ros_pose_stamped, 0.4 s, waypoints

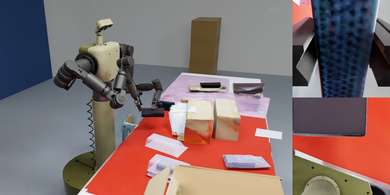R 309 -32 178, 33 19 -93, 37 -93 -6, 75. L 374 24 138, 17 -98 -12, 4 -12 99, 34. Camera 949 -1675 896, -32 88 -34, 94 34 0
right_pose: {position: {x: 0.3091, y: -0.0320, z: 0.1776}, orientation: {x: -0.965, y: -0.178, z: -0.183, w: 0.062}}
right_gripper: {position: 0.0753}
left_pose: {position: {x: 0.3743, y: 0.0245, z: 0.1382}, orientation: {x: 0.746, y: 0.071, z: 0.052, w: 0.660}}
left_gripper: {position: 0.0338}

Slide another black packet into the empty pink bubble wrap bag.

right_pose: {position: {x: 0.3092, y: -0.0320, z: 0.1763}, orientation: {x: -0.965, y: -0.178, z: -0.183, w: 0.062}}
right_gripper: {position: 0.0776}
left_pose: {position: {x: 0.3775, y: 0.0162, z: 0.1419}, orientation: {x: 0.729, y: 0.073, z: 0.056, w: 0.679}}
left_gripper: {position: 0.0000}
